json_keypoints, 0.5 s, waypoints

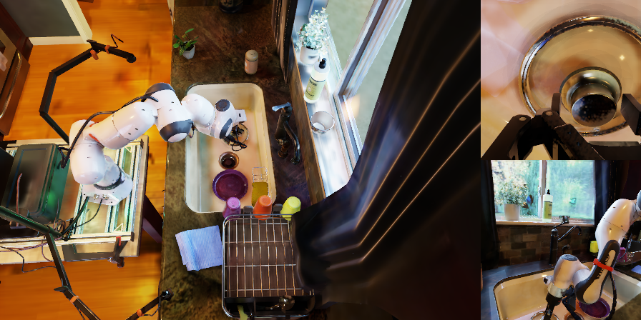R 545 378 -179, 16 20 -97, -77 63 0, 64. Camera 522 -549 1284, 3 45 -89, 100 -3 2
{"arm": {"points": [525.1, 354.0, -62.5, 577.3, 351.1, -178.5, 512.1, 404.4, -178.5]}}

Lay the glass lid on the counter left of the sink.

{"arm": {"points": [525.9, 355.7, -61.4, 578.5, 353.1, -177.2, 513.5, 406.4, -177.4]}}
